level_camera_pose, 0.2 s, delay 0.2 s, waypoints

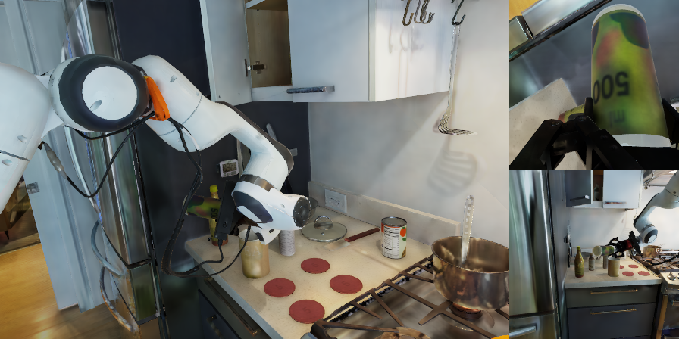R -132 360 946, -63 22 74, 26 -84 47, 63. Camera 565, -2 25 97, 100 9 0
R467590487437522574526416547063

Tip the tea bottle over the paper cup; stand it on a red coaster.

R468589487438519576529416545023
